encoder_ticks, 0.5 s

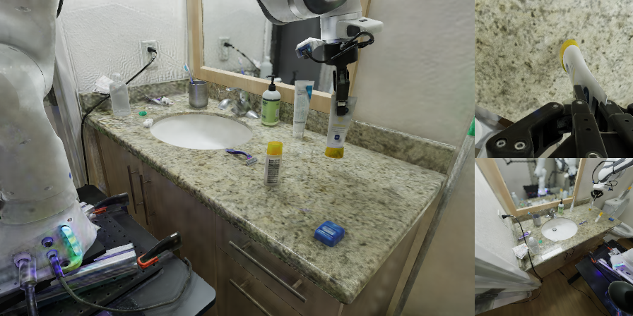R joints -28 20 5 -101 -11 129 42, 617 -284 172, 7 -15 -99, 87 49 -1, 9. Camera -88 -580 388, 66 61 -45, 68 -73 2
1735,2277,2107,899,1925,3513,2528,9

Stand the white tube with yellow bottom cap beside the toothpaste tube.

1729,2389,2173,1050,1931,3498,2280,0
